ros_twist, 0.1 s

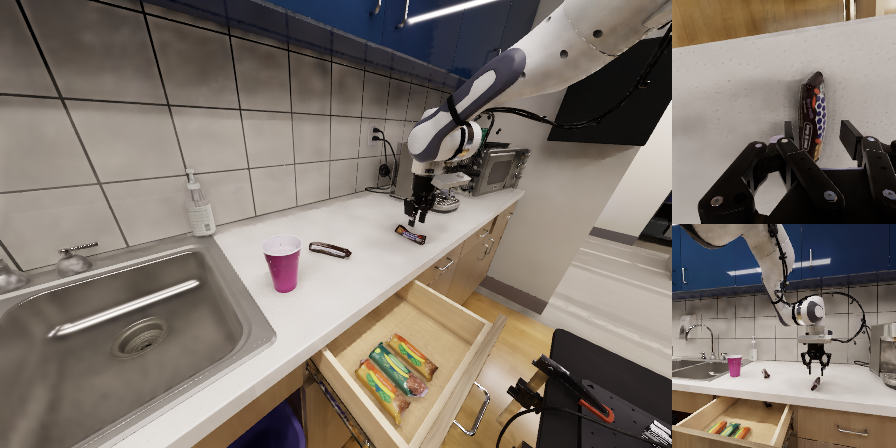R 605 -288 258, -1 -2 -100, 17 98 -2, 50. Camera 313 381 553, 65 -63 -42, -68 -73 3

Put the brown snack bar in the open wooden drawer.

twist: {linear: {x: 0.003, y: 0.000, z: 0.001}, angular: {x: 0.00, y: 0.00, z: 0.00}}
gripper: {position: 0.050}
